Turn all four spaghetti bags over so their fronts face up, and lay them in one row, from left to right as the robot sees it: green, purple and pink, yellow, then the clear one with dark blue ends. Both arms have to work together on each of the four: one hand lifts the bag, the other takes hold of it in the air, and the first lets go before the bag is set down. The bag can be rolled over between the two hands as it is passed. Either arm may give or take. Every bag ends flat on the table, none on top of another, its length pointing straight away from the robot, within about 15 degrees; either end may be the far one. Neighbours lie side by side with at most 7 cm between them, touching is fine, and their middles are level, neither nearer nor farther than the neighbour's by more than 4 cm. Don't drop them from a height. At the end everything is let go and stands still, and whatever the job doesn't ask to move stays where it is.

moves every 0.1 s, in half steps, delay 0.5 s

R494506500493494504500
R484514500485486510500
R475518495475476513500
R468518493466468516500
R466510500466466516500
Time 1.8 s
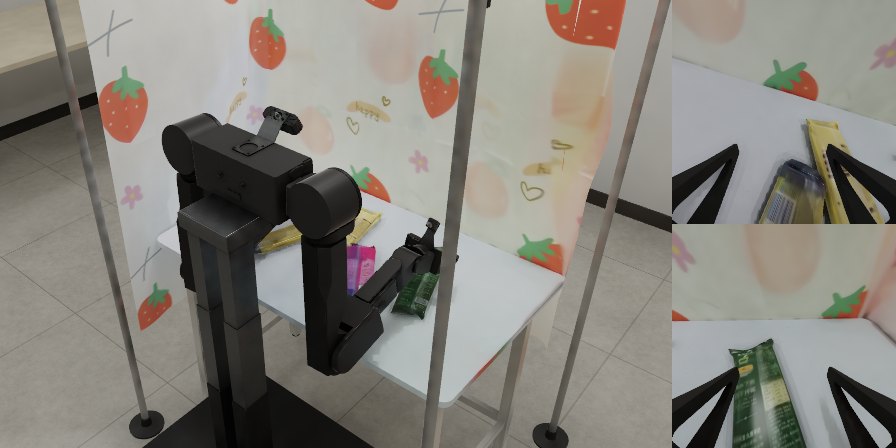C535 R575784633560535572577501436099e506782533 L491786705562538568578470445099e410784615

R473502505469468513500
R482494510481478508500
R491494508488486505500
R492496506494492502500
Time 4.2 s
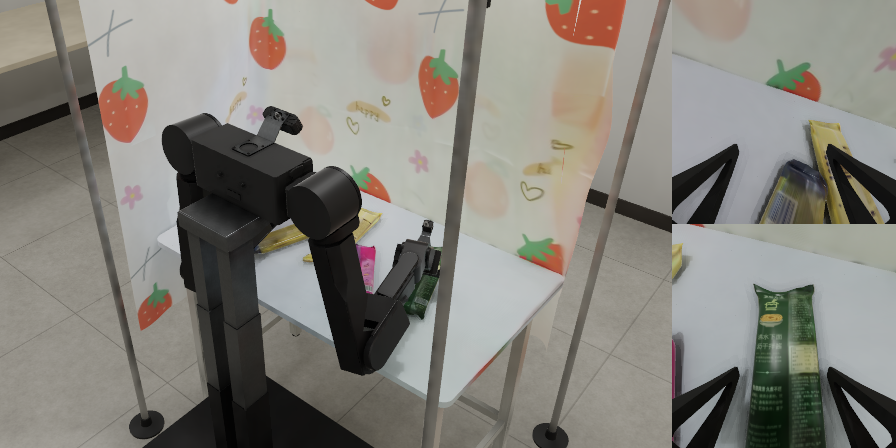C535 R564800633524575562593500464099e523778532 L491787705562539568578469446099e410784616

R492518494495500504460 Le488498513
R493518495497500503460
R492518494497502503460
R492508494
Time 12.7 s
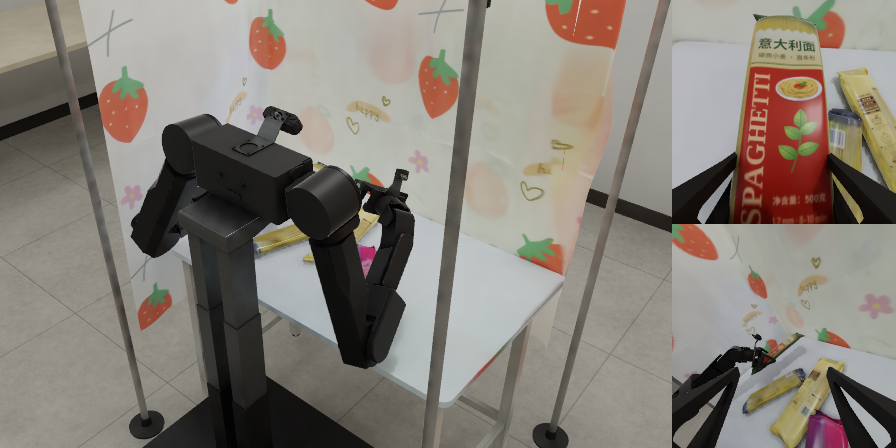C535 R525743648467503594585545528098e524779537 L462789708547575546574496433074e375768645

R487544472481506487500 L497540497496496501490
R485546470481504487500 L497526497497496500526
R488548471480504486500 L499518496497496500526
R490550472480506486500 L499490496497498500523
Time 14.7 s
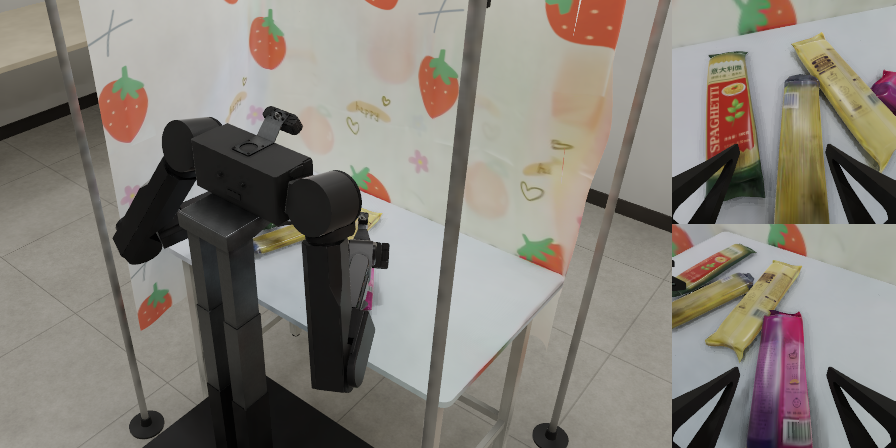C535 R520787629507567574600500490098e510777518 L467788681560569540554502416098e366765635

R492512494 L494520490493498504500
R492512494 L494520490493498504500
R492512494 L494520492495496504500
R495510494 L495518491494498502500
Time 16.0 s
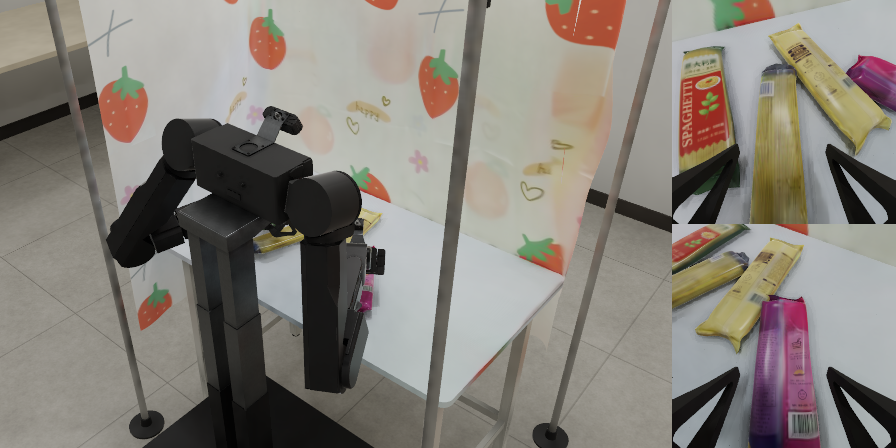C535 R518790627507570571599500490098e507777517 L468790674562570536550500413098e365765631

hold
hold
hold
L514500507500498503500
L529500515498498504500
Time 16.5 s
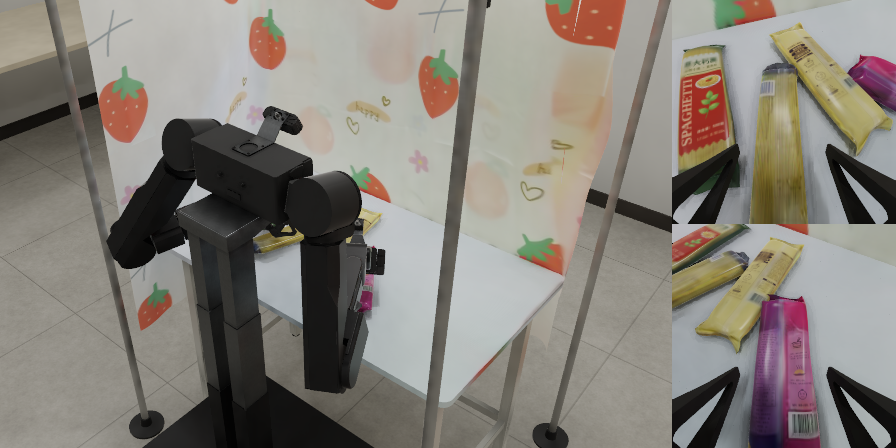C535 R518790627507570571599500490098e507777517 L468790674562570536550500414098e365765630

L552496527498500504500
L570488540500500503500
R500518497493500501500 L553508531500500503500
R500536494486500502500 L530530514497500503500
R500556497487500500500 L510554505
R498562504493500501500 L507564502
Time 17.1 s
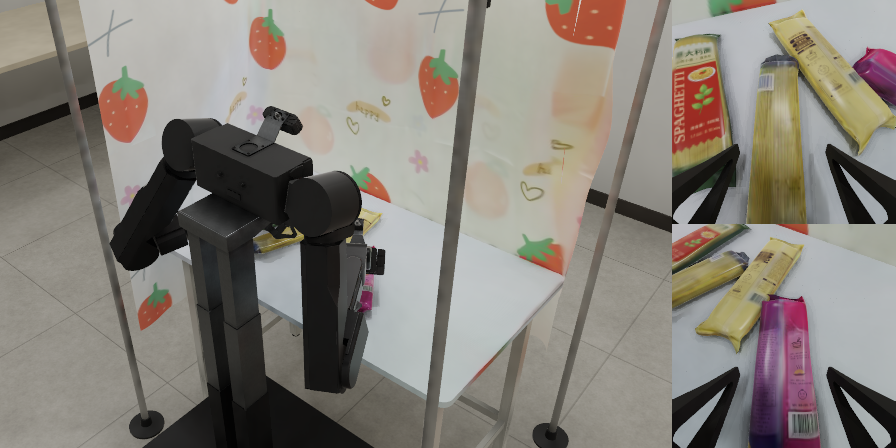C535 R518790627507570571599500490098e507777517 L470792675558575533551499414098e369768631

R494552505 L505552496
R494536502 L500538494
R494520502500498500491 L500524494500502503475
R493518501500498500491 L500522494500502503475
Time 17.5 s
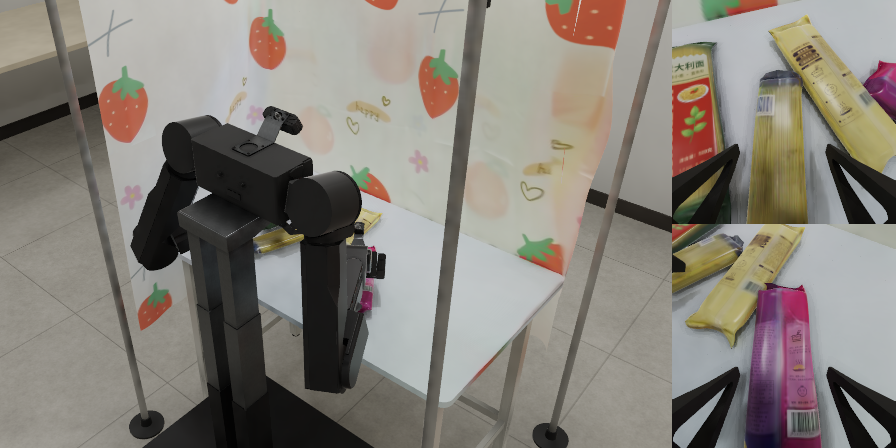C535 R518795626508574567599499489098e507777517 L477795680556575534552499415098e377772636

R493514501498498501460 L502514493501500502460
R496514498497500503460 L502512490498502501460
R500512497496500501460 L501512489498502501460
R502512496496500501460 L499512490497502503460
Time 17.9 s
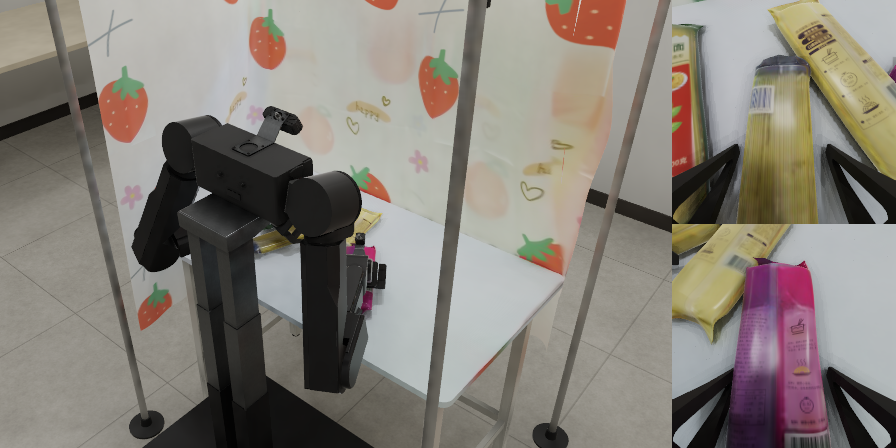C535 R519804626508576565599499488097e507777518 L477803681556576534552499415093e378772635

R502512496496500501460 L499512490497502503460
R503478497 L501502492
R503444497 L501492492
R504404505504502499490 L501464492
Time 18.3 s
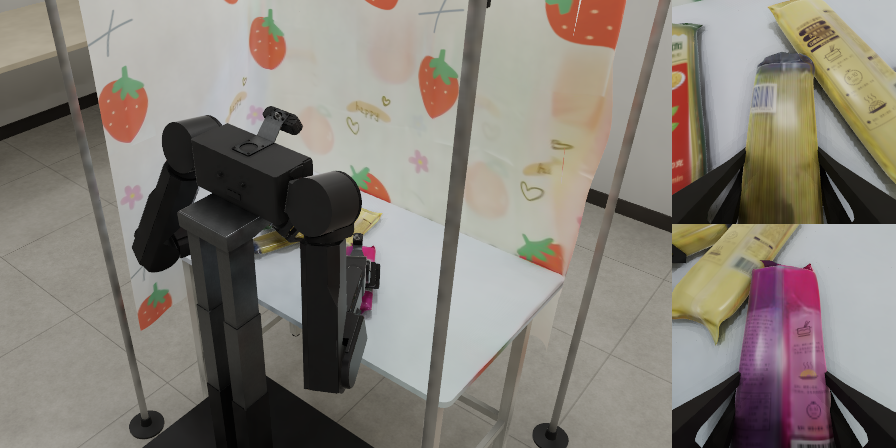C535 R518804627507575566600499490077e507777518 L478804681556575535552501415065e378773635

R503372513512502498490 L503438495
R521384532519512497490 L514408498500506484490
R544408546523520493490 L526382499498510470490
R578442549516528494490 L529376507502510465490
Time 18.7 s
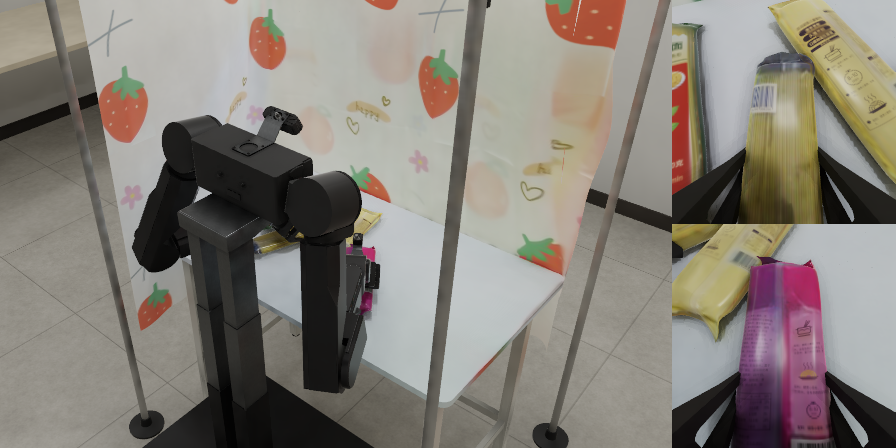C535 R517804624506580560599500490077e506778518 L477804681555576535552501415065e378773635

R603460547510530494490 L537378513503512463490
R623464556512534492490 L546380511503512463490
R624464557512534492490 L547380510502512462490
R620466555509532495490 L548386507500512460490
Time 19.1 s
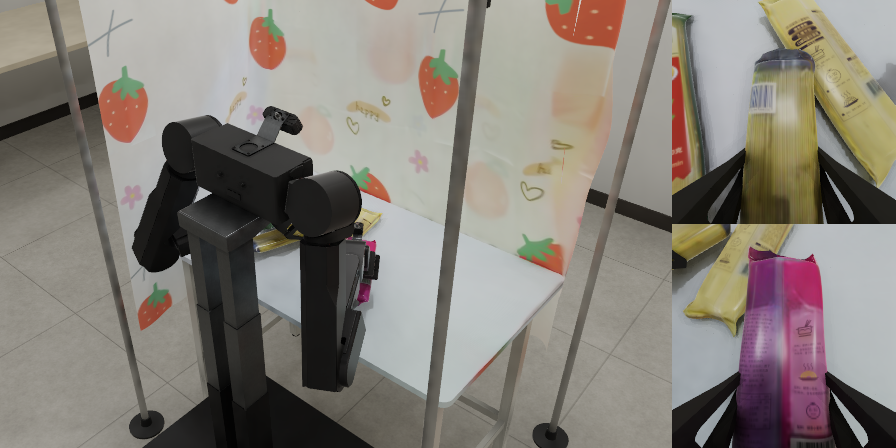C535 R519792624509580559598501482077e506779522 L478795676559577525550490414065e378772636

R619466554509532495490 L548392504502512462490
R612462552510532494490 L548396501499512462490
R598462548510532494490 L550398497498512460490
R562488536509524495490 L553402495498510460490e552518511
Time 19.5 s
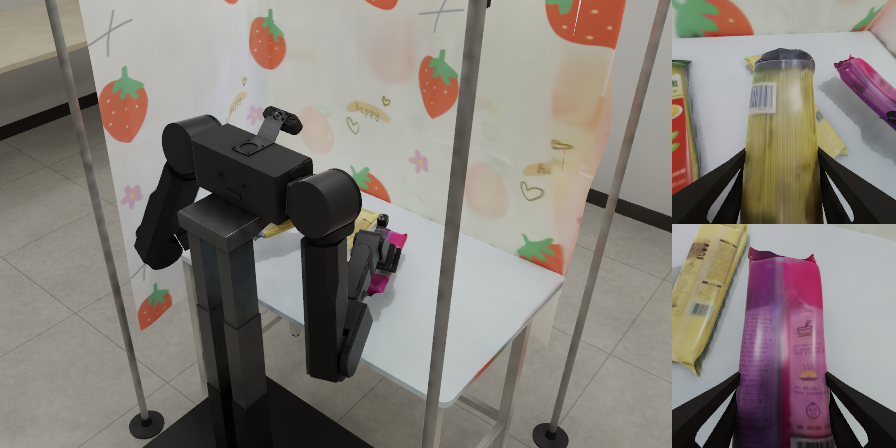C535 R535791630522580556593500464077e508781531 L484781675574565517541475412065e379772638

R536508530509516495490 L550410494496510461490e555518509
R516538516507506496490 L551416496494510458490
R509554514506502498490 L548422498493510461490
R505544503 L547428497493510464490
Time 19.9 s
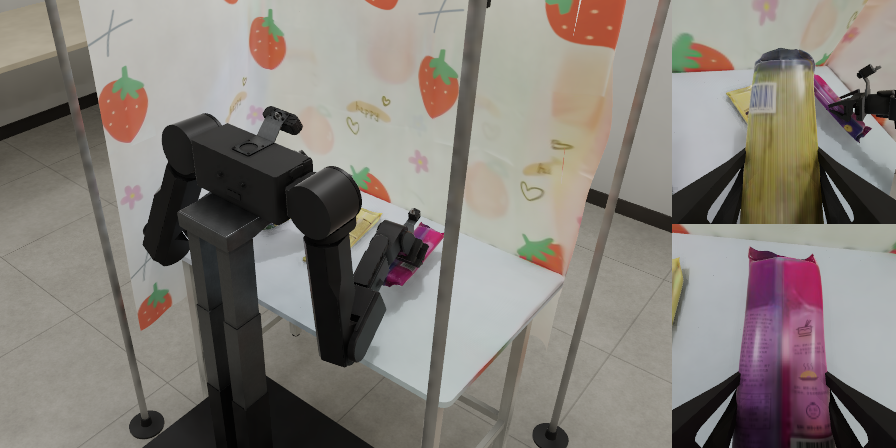C535 R556792636534580549582499443077e513783543 L492766674588548506527462412065e384773642

R501530502 L549428496493512461490
R502498509507500499524 L548432491493512461490
R504492507506500500524 L549440493493512464490
R502482506506500500522 L549444487492514462490
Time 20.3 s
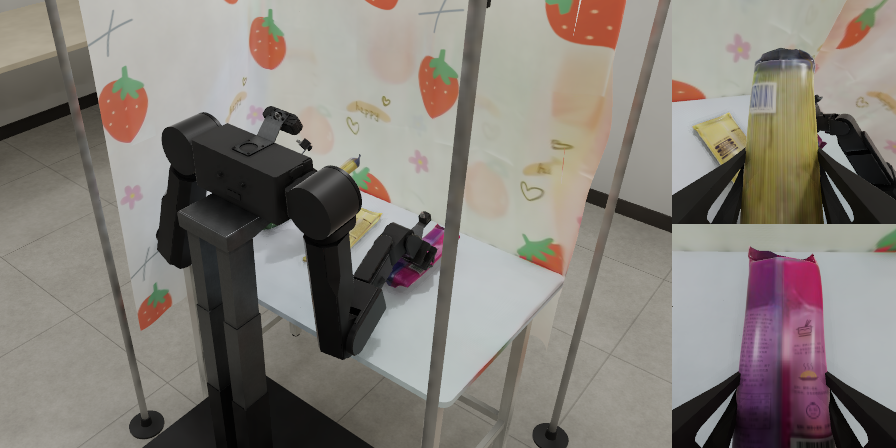C535 R562798640542577548577499436077e512783548 L501753671597525497510451413065e392776642

R501474504503500500505 L551444489492512462490
R502446506 L549448490489512462490
R504424507507500499500 L548450488490514464490
R503394516524492501500 L551456489492514462490
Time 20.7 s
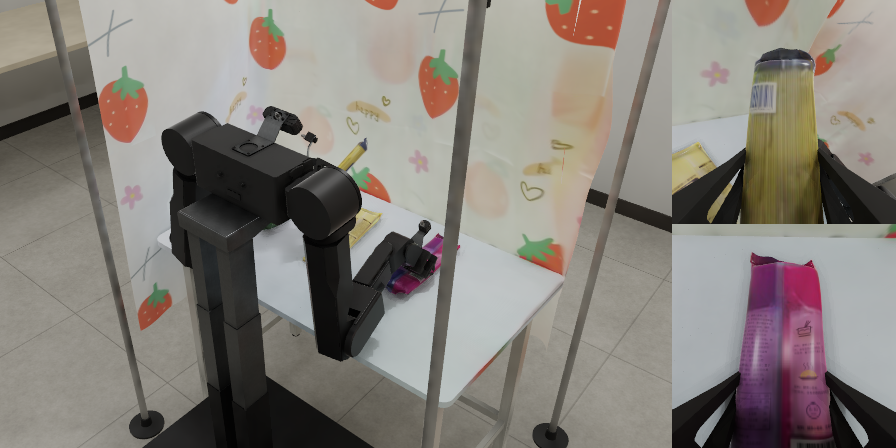C535 R563804640542577548576498436094e511783547 L510743670599499488489444418065e402779643

R500376521538486505500 L551458489491514461490
R497370518549484506500 L548464491487514463490
R494374515552480506500e526494475 L542468491490512467490
R486388512550480507500e519494473 L529472497493508477490
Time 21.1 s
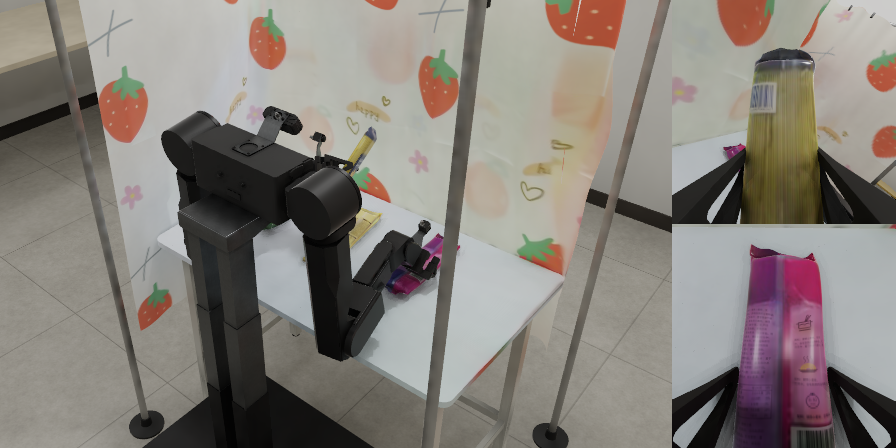C535 R561802639540580546576499436098e511783547 L518737668596477482472443423065e411780642

R481398511550478507500 L520472499496506483490
R475408511550478510500 L507470499500504487490
R474420506547480512500 L506468498502502490490
R473432505546480514500 L502466496504502492490e505492525
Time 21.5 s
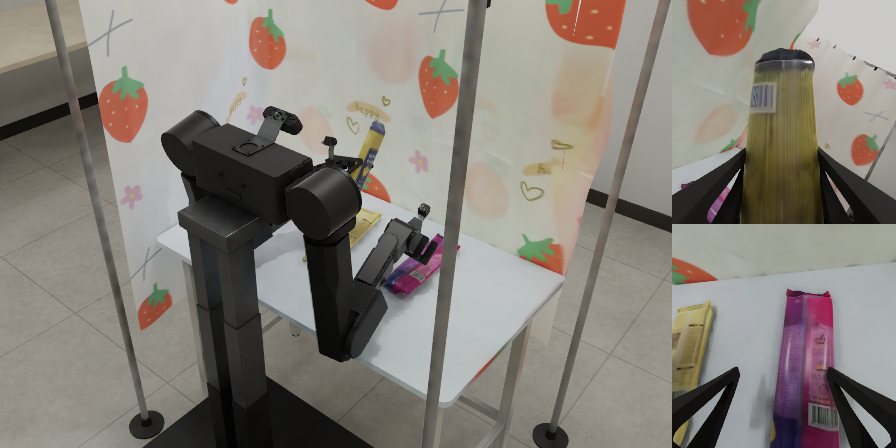C535 R556785643525569568582522447098e512783546 L526733665586454477452446431065e422781642

R471436506547478512500 L502466496504502492490e504492526
R471446506546478514500 L500470494508502494490
R472462508541478515500 L495470504508500494490
R472468510541478518500 L495476504505500496490
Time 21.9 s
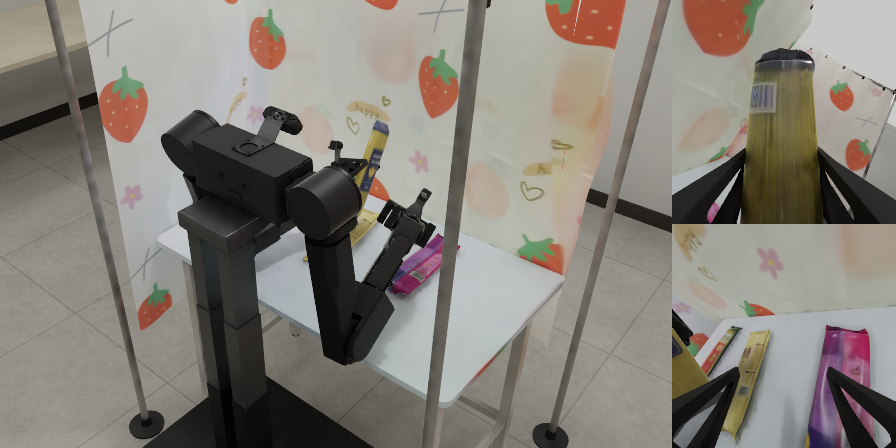C535 R550767648506541591586545474098e514782543 L529734666582448476447446434065e426781642

R471470512544478518500 L496486501
R469472516544476518500 L494492500
R463472524544474518500 L499496498
R465474527544474518500
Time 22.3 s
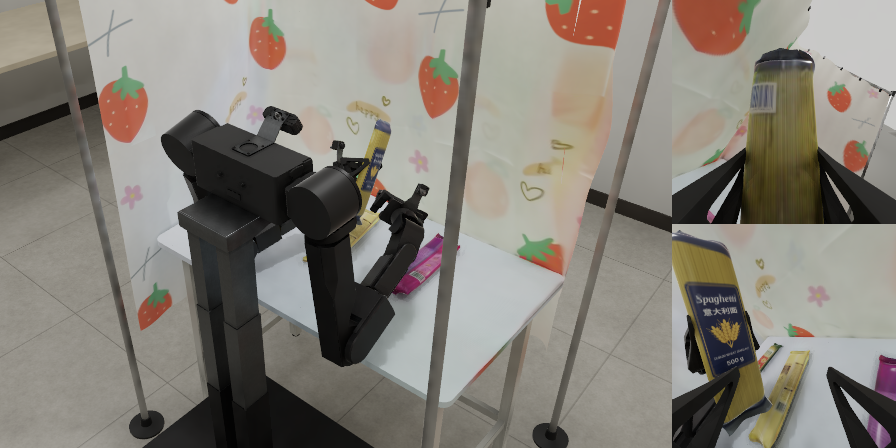C535 R540752650484502599581557512098e513783541 L530732664580446476445448435065e427780643

R471468527545476517500
R482480523533482511500 Le495496512
R490486519522486510500 Le495496512
R498484513512494505500
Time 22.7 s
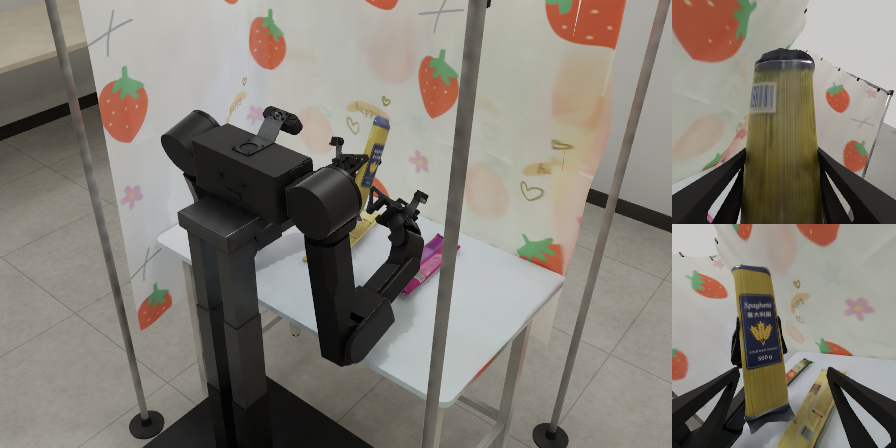C535 R535748650472474592571559538098e513783543 L529730665580445475445449434065e427780645

R501482510508498501500
R500478506507498499500
R501478507
R500476506506500498500
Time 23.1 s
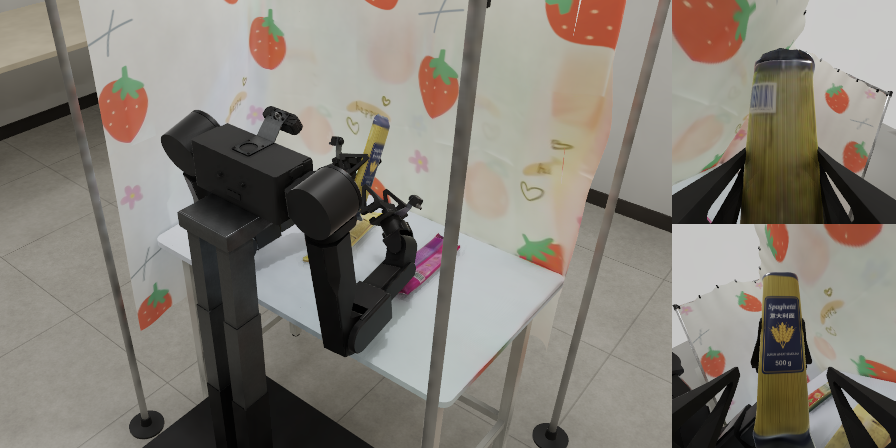C535 R529746653463448577557552563098e514783550 L529730665580445475445449434065e427779646

R501474504506500498500
R500480503
R498488501
R497492500
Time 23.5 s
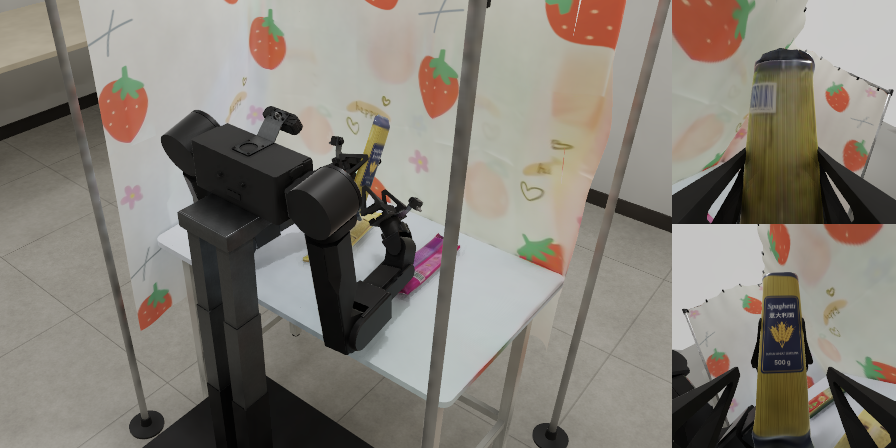C535 R529746653463446576556552564098e515783552 L529730665580446475445449434065e426779646

R497494500
R499496498
hold
hold
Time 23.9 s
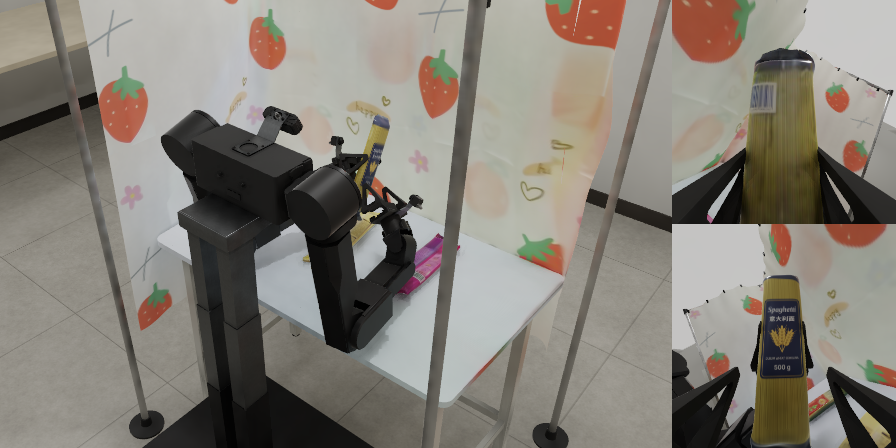C535 R529745654463446575556551565098e515783553 L529730665580445475445449434065e426779646

hold
hold
R469504526
R437508553
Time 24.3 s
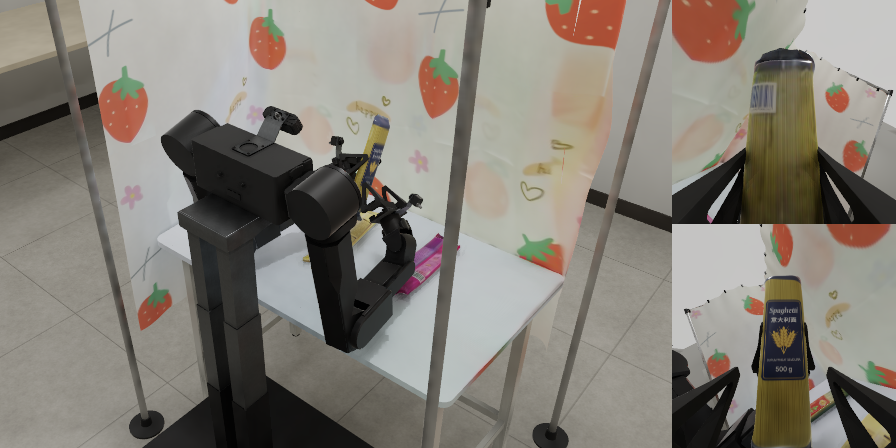C535 R529744654462445575557550565098e515783553 L529730665580445475445449434065e426779646

R440504550
R471504530e494500518
R498514510496500498460e522498495
R501518502495498494460
R504514502496500498460
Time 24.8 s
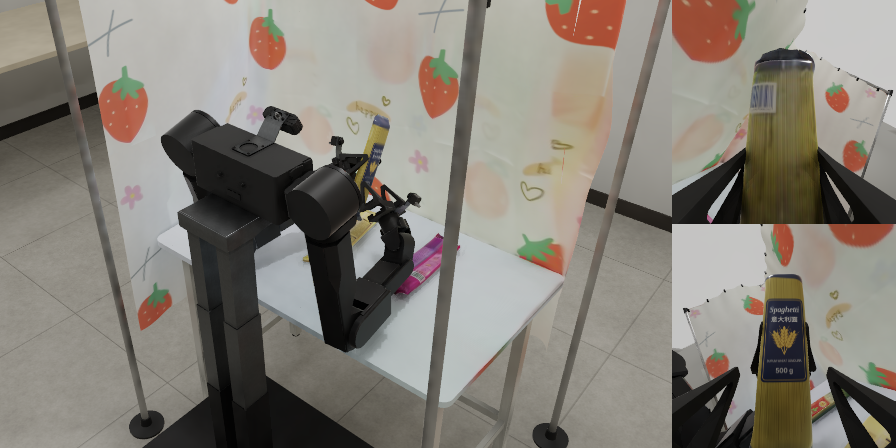C535 R525744656462445575557550565098e514783555 L529730665580445475445449434065e426779646

R499512498497500497460 L503504503
R499514498497500497460 L501504504
R499514498497500497460 L501504504
R500510497497500497460 L503504503
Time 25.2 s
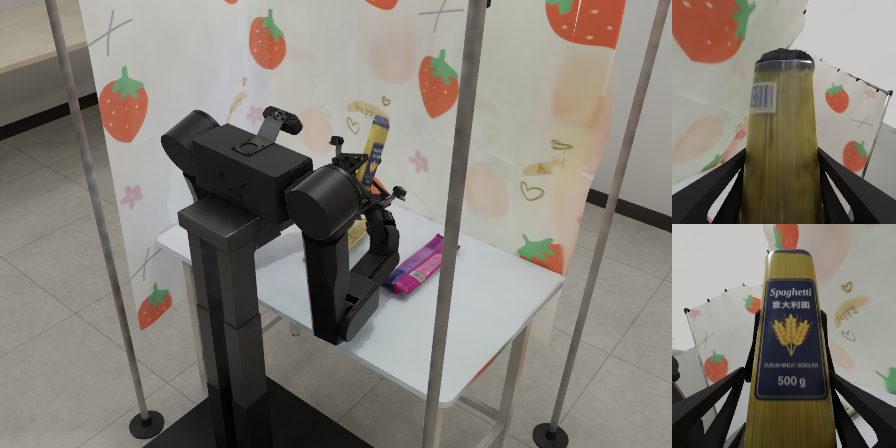C535 R520742662464443574555550566065e509783560 L529729664579445474444450434065e426779646

R500510497 L503504503500500500536
R500510497 L501504502500500500536
R502508499 L503506503500500503532
R505492496 L502510499500500503511
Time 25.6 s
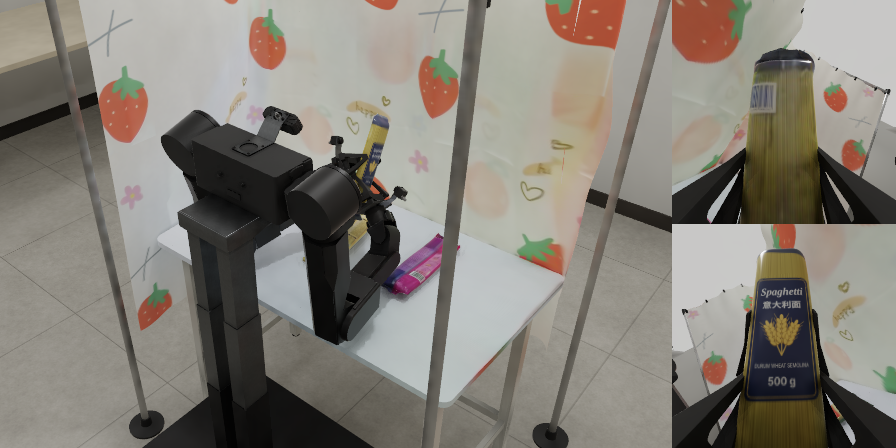C535 R519742662464442573556550566065e509783560 L529729664579445474444450434065e426779647

R502488496 L499510498
R500490497 L500510497
R500492497 L500508497
R508496491 L491504505
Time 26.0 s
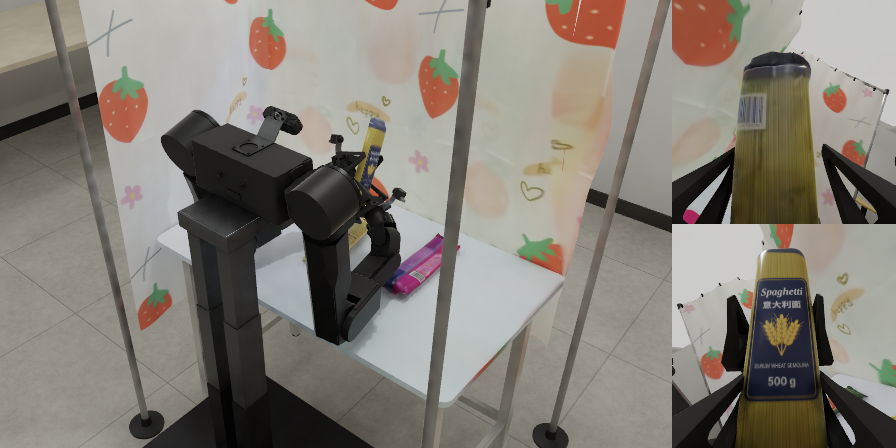C535 R519746663462446575556551565065e510783560 L529728665579444474444451434098e427779647

R516498484 L483504514
R523508481493504498490 L462504532
R526520478482510494490e520498452 L442508549
R521532482470518489490e499502440 L428516558
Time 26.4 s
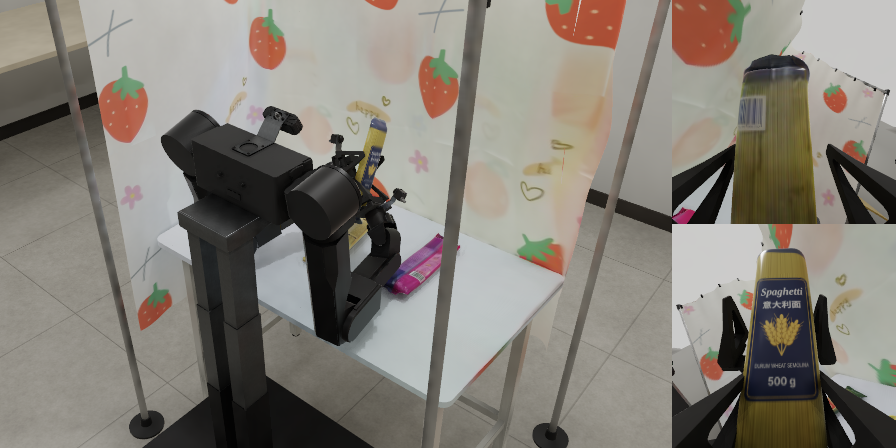C535 R519746663462446575556551565065e510783559 L529728665579444474444451434099e427779647

R511548483458520481490 L425524553
R507546484460522484490 L425536548
R508534485465524483490 L424542546
R510532487463524484490 L425546548498496507500
